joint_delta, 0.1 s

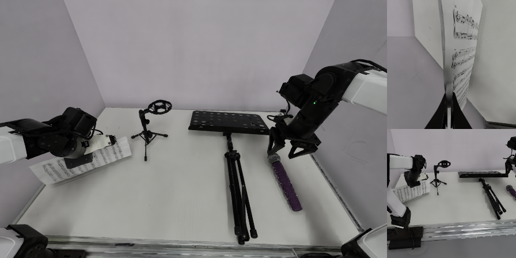R joints 24 90 88 -84 -9 25, 250 -261 208, 0 16 -99, 2 99 16, 65. L joints -22 68 47 -42 -33 46, 286 387 153, 55 37 -75, -66 -37 -66, 8. Camera -88 6 591, 75 0 -66, 2 -100 2

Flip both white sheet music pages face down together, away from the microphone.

R500500500500500500501 L434478454486442390492
